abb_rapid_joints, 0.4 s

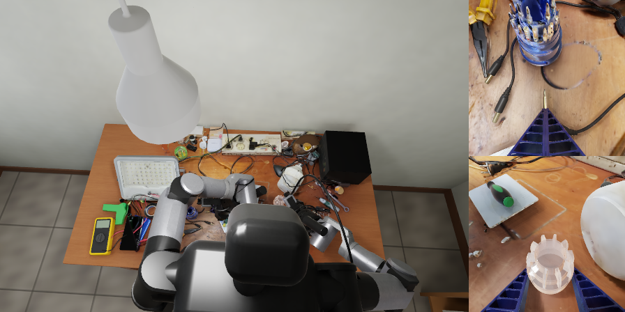R joints -12 -57 49 -105 -20 14 -68, 360 -154 13, 60 52 -60, 66 -75 0, 49. L joints -80 18 -99 -72 76 90 -87, 304 150 12, -7 58 -81, 99 12 0, 3. Camera -20 29 1246, 44 3 -90, 6 -100 0
T_ROB_R: MoveAbsJ [-12.2,-57.3,48.7,-105.3,-20.3,14.2,-67.6], vmax, fine, tool0;
T_ROB_R: g_MoveTo 48.9;
T_ROB_L: MoveAbsJ [-79.8,18.5,-99.5,-72.1,76.2,89.8,-87.0], vmax, fine, tool0;
T_ROB_L: g_MoveTo 2.6;

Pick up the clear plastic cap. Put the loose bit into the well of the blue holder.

T_ROB_R: MoveAbsJ [-8.8,-62.2,43.5,-119.2,-20.4,23.2,-64.9], vmax, fine, tool0;
T_ROB_R: g_MoveTo 35.5;
T_ROB_L: MoveAbsJ [-82.7,40.4,-94.7,-100.9,75.1,84.0,-94.5], vmax, fine, tool0;
T_ROB_L: g_MoveTo 0.0;
